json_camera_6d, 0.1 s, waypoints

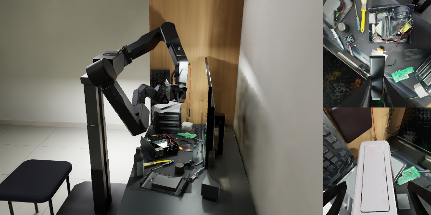R 9 -50 2031, 66 39 64, 57 30 -77, 99. L 97 -42 1817, -11 99 4, -44 -8 90, 20. Camera 884, 0 -94 -34
{"right": {"position": [0.009, -0.050, 2.031], "rotation": [0.490, -0.871, 0.024, 0.566, 0.297, -0.769], "gripper": 0.099}, "left": {"position": [0.097, -0.042, 1.817], "rotation": [-0.893, -0.080, -0.442, -0.436, -0.084, 0.896], "gripper": 0.020}}

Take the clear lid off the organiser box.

{"right": {"position": [0.008, -0.040, 2.035], "rotation": [0.509, -0.860, 0.037, 0.568, 0.304, -0.765], "gripper": 0.100}, "left": {"position": [0.099, -0.043, 1.817], "rotation": [-0.893, -0.068, -0.445, -0.439, -0.089, 0.894], "gripper": 0.009}}
